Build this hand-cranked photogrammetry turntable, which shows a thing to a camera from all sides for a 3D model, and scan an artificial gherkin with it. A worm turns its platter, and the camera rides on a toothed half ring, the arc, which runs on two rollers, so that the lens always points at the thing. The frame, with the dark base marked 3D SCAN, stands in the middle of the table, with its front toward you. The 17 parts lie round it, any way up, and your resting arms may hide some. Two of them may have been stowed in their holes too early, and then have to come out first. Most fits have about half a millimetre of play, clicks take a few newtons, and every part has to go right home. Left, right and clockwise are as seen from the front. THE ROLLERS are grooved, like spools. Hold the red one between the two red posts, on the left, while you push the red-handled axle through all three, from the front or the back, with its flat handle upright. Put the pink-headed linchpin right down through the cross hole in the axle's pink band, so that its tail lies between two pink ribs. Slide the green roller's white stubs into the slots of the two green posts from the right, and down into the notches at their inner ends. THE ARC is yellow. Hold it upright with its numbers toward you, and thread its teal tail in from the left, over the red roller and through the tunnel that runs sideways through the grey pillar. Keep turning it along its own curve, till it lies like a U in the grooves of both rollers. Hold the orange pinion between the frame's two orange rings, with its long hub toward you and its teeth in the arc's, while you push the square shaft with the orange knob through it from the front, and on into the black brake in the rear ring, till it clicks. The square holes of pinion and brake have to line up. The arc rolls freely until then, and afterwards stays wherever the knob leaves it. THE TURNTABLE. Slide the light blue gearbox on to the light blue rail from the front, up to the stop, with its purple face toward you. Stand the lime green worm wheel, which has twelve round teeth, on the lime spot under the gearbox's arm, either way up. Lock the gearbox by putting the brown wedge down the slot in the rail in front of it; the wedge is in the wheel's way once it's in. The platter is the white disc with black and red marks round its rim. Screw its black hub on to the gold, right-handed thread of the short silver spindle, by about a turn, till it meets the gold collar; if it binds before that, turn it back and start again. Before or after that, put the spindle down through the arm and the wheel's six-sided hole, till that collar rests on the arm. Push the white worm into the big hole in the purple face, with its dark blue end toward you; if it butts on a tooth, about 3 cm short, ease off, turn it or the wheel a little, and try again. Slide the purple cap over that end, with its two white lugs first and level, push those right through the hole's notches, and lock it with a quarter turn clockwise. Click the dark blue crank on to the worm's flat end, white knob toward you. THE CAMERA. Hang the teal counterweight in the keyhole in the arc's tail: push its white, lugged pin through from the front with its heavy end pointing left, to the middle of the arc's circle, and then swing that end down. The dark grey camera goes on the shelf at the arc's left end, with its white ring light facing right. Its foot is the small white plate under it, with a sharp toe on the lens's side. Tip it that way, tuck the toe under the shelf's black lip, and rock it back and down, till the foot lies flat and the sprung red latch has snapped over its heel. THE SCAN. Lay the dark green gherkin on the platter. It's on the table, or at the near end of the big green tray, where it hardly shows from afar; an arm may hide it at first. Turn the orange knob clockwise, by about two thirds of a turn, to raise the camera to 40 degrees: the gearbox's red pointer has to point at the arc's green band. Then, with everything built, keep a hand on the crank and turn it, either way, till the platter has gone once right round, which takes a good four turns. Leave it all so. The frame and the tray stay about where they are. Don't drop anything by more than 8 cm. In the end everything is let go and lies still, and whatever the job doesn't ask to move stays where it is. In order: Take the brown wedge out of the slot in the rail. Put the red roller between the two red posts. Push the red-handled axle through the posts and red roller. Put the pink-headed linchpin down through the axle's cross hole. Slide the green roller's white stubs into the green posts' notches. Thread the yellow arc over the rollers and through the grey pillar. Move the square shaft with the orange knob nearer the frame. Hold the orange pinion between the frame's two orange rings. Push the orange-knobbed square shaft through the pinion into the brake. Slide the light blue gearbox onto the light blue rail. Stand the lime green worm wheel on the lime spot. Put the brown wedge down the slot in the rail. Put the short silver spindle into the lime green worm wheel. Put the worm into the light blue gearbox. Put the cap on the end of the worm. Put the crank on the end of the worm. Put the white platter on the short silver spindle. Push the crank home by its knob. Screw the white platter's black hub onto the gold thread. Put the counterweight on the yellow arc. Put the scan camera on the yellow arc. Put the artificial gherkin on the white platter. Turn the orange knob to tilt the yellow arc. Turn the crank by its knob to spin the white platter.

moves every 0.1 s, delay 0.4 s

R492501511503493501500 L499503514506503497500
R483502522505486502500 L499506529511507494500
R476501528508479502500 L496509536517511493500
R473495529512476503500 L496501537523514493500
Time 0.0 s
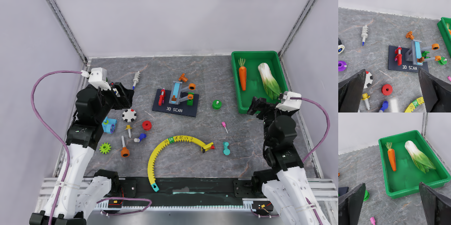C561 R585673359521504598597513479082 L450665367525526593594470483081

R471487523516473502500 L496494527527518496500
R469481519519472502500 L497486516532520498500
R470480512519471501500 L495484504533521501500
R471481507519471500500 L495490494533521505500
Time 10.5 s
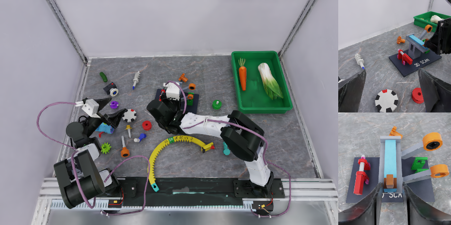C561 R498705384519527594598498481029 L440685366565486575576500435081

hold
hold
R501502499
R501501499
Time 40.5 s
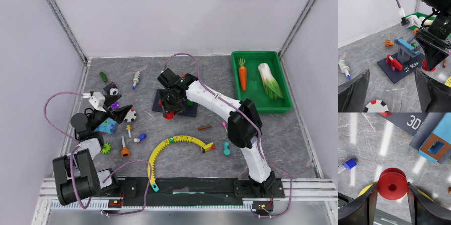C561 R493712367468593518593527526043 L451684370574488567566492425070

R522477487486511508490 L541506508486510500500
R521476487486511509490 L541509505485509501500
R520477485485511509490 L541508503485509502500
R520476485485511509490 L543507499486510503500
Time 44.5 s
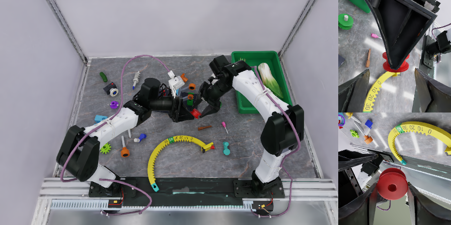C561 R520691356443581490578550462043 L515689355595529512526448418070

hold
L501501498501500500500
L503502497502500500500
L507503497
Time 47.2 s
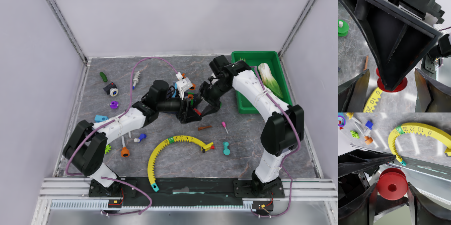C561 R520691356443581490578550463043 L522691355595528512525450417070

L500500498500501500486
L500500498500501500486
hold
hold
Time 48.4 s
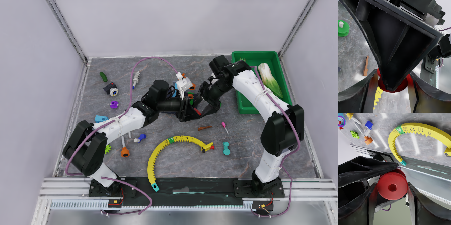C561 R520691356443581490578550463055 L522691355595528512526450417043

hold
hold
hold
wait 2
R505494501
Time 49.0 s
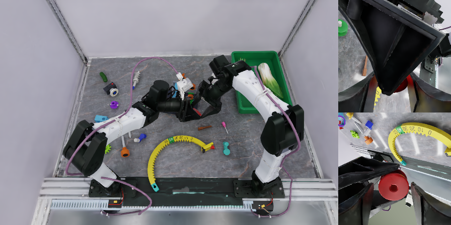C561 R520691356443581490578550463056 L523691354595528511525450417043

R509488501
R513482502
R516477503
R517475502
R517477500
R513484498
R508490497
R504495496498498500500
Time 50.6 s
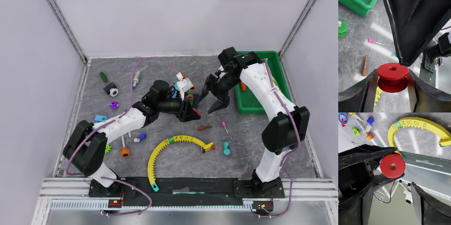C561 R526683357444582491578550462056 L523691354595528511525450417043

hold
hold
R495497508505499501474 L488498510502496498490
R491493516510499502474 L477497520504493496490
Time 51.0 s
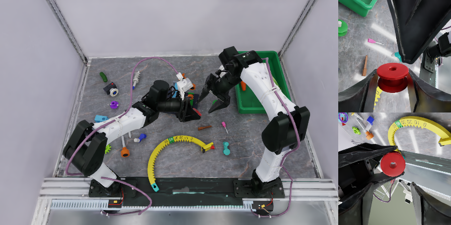C561 R526682357443582490578550463056 L523691354595528511525450417043

R486490523515499503481 L467495528505491494490
R483487528520498503500 L460493532508489493490
R482486532522499503500 L460490529510490492490
R482486532522499502500 L463490523510492492490
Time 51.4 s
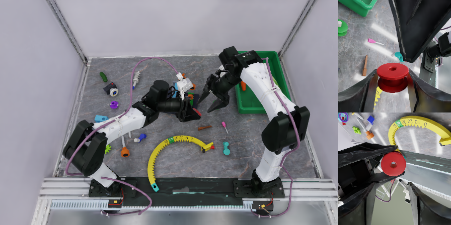C561 R526682358443581491578551463031 L521692355595528513526450417043

R480485532522500502500 L462489520511492492490
R480484533523500502500 L460489520512492492490
R480483533522501502500 L461490518511492493490
R478480534523502502500 L460489516512491494490
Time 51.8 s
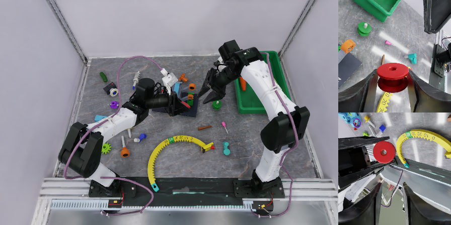C561 R523677366439579504576559473030 L509691365594522526534452419043

R477477535524502502500 L458489513513491494490
R477476533523503502500 L459490510512491495490
R476473533524504503500 L457491509513491495490
R475472534524505503500 L456491507513491496490
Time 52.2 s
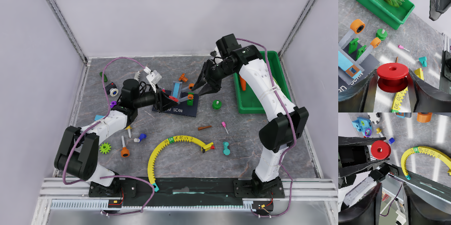C561 R518673373437576516574565484030 L497689372592514536539457418043

R475471533523505503500 L457493504513491496490
R472468534524506504500 L456493501513490497490
R472466534524508505500 L456492498514490498490
R472466532523508505500 L457492497513490499490
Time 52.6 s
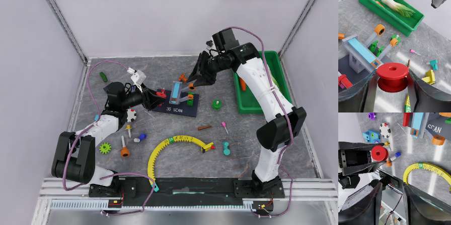C561 R513668380436571530573568496030 L483688376588507547546464419043

R469464533523510505500 L456493494513490499490
R467462533524512506500 L456495492513489500490
R468465531522512506500 L460497490512490500490
R465468529522515505500 L460497487512489502490
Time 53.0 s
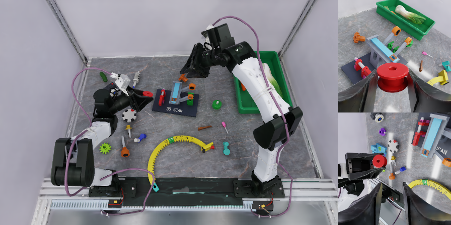C561 R507661386435563543572569506030 L469687377582499557555473421043

R462469530522518505500 L461496483513489503490
R466473527519518505500 L466498484511490502490
R465484523517521504500 L467499482511489503490
R466494521515524502500 L468502480511489504490
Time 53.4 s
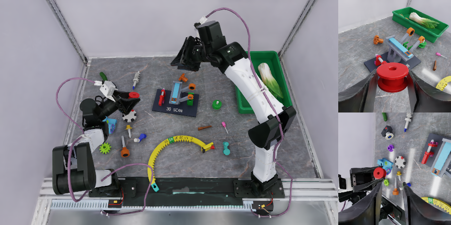C561 R498656393437554556571569513030 L456686375576493565564484425043

R472496519513523502500 L471502480509489503490
R473507514511523499500 L482500486507493502490
R479512511510523498500 L493499493503497500490
R483512510511523497500 L499500497
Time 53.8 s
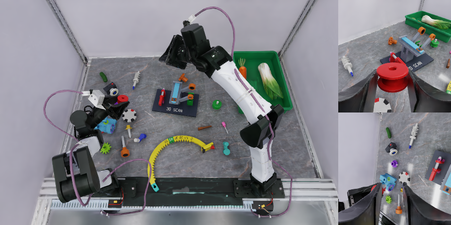C561 R487656397446548569575565513030 L444686370568488572572495431043

R485516504511522496500 L498503498498498497490
R488524501509521494500 L497504499498498497490
R491532500508520492500 L497504499497498496490
R493536498508519490500 L497505500497498497490
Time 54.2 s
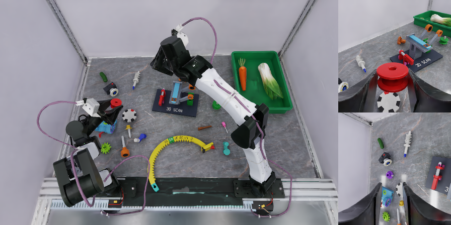C561 R479664397461549578581559504030 L441685367566485574575504434043

R496538495508519489500 L497505501497498497490
R498534493509518489500 L497503502498498498490
R500533491510516488500 L497502502499498498490
R502533490511516487500 L497502502
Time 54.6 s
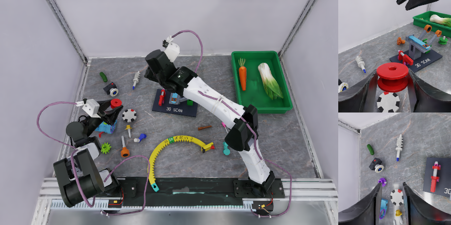C561 R475675395476549584587549497030 L441685366566485574575503434043

R503531490511514488500 L498501502
R505532489512513487500
R507533487513512485500 L500498501
R507528488513512486500
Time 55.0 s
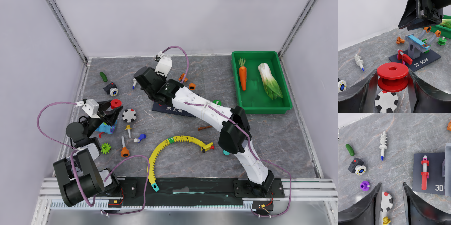C561 R473688391491549587593535490030 L440686366565485575575500434043

R508528488513510485500
R510530488514509485500
R512529488514509485500
R509517492512508489500
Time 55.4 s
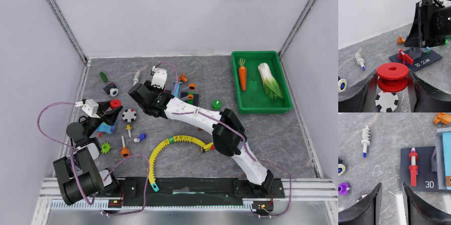C561 R474701387504545589597521485030 L440686367564485576576500435043

R507512495512506493500
R507509498512505495500
R508509498512504496500
R506506498511504497500
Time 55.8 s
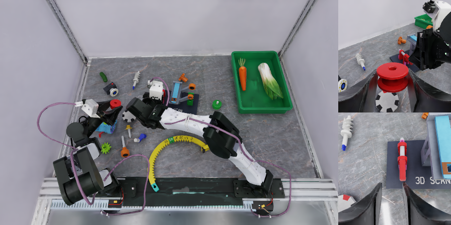C561 R476713383513539591598506483030 L440686367564485576576500436043

R504504498510504498500
R503503497509504499500
R504504497509504498500
R505505496508504498500
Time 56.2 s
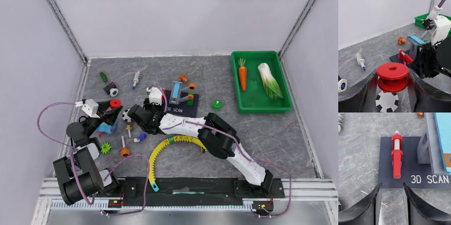C561 R478718383515535593599501483030 L440686367564485576576500436043

R505505495508504498500
R504505495508504498500
R504502495507504498500
R504499495507504499500
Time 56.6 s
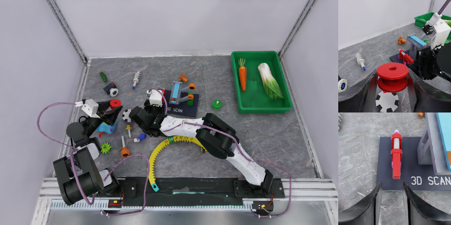C561 R478721384515532594599501484030 L440686367564485576576500436043

R504497494506504499500
R504496493506504500500
R504495494506504500500
R504496493506504500500
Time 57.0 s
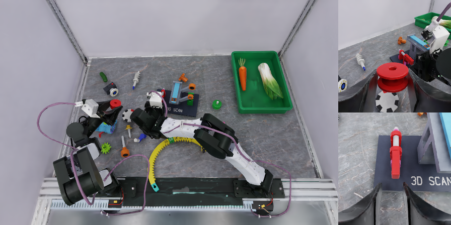C561 R478723384515530594599500484030 L440686367564485576576500436043

R503495494505504499500
R503493497504504500500
R503494500503503500500
R503496502
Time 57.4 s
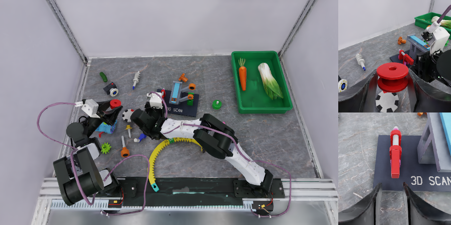C561 R479724383516528595599499484030 L440686367564485576576500436043

R501497502
R501499502
hold
hold
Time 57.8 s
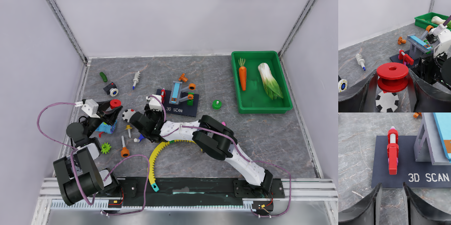C561 R479722382519525595598499481030 L440686367564485576576500436043

R502500508
R503501512
R503501514
R503503516
R503505516
R501507514498498499500
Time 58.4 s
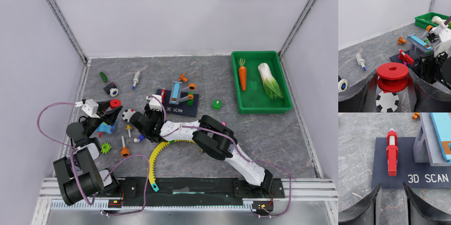C561 R479722382519524595598500481030 L440686367564485576576500436043

R499509513497497499500
R498510513497497499500
R498509513497497500500
R497506512498498501500
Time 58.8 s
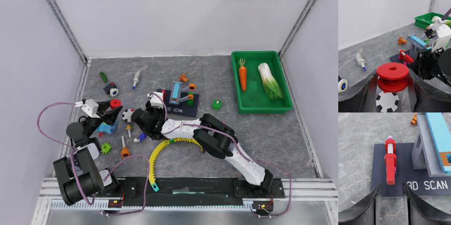C561 R481721386520523595598500479030 L440686367564485576576500436043

R495503509499498501500
R494502507499497502500
R494502506499497502500
R494502506499497501500
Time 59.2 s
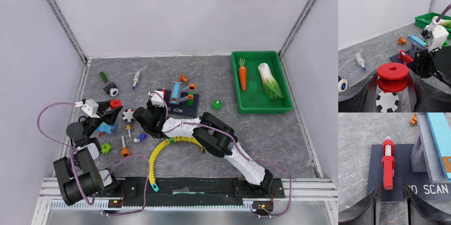C561 R482723388521524595598498479030 L440686367564485576576500436043

R495503505498498501500
R496503505
R497502504
R500502501
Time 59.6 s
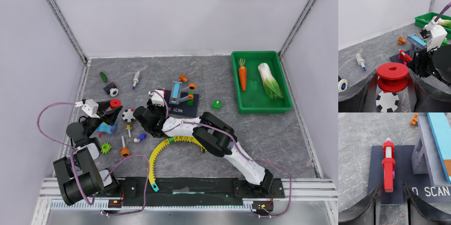C561 R482723388520524595598499480030 L440686367564485576576500436043

R501502499
R501502498
hold
hold
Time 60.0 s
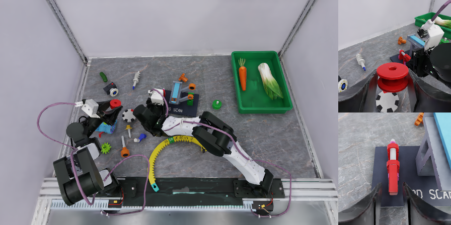C561 R480723390518525595598500481030 L440686367564485576576500436043

hold
hold
hold
R499499500501500501471
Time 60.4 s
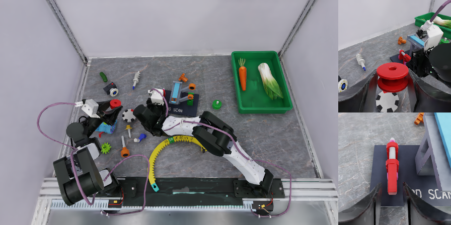C561 R481724390519526595598498481030 L440686367564485576576500436043

R499499500501500500471
R499499500501500500482
R500499500501500500490
R500499500501500500490
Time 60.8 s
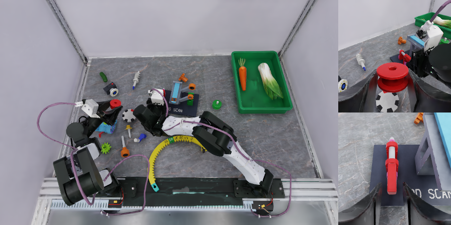C561 R481724390519526595598498481019 L440686367564485576576500436043

R500499500501500500490
hold
hold
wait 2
R499499498
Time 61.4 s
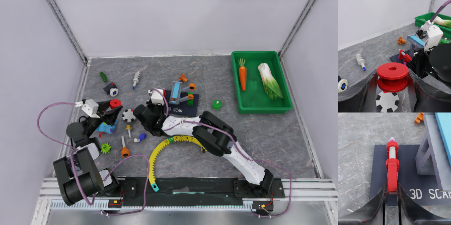C561 R481724390518526595598499481012 L440686367564485576576500436043

R497499495500499501490
R497499495
R498500495
R498500495
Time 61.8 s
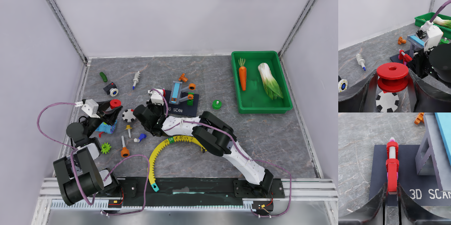C561 R481724390518525595598498481012 L440686367564485576576500436043

R498500493
R497500493
R497500492499499500490
R497500490
R496500489
R496501487
R496500485
R495500484
R495501482
R495500481
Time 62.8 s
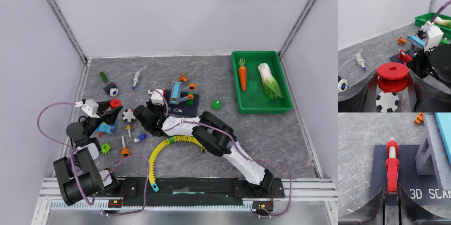C561 R481724389519525595598499481012 L440686367564485576576500436043

R495501479499498498490
R495501477498498497490
R500500500500500500490
hold
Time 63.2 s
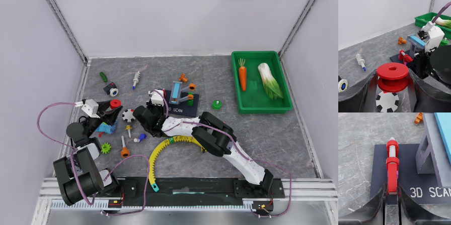C561 R481724389519525595598500480012 L440686367564485576576500436043

hold
hold
R499500498500499500506
R498500497
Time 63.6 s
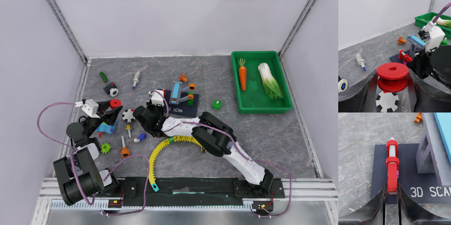C561 R480724389519525595598501480012 L440686367564485576576500436043

R498500496499498499500
R498500496
R498500495
R497501494
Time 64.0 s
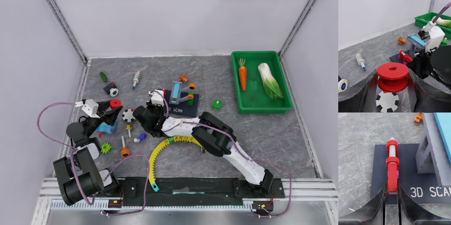C561 R480724389519524595598501480012 L440686367564485576576500436043

R497501492
R496501491
R496501490
R495501489
R495501488499497499500
R495501487499497499500
R494501485499497499500
R494501483498497499500
R494502481498497498500
R494502479497497498500
R493502477497497498500
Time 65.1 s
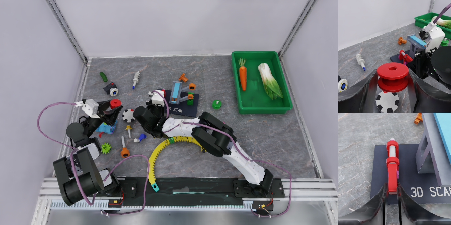C561 R480724389519524595598502480012 L440686367564485576576500436043

R493502476497497498500
R493502474497496497500
R493502472497496497500
R493502473496496496500
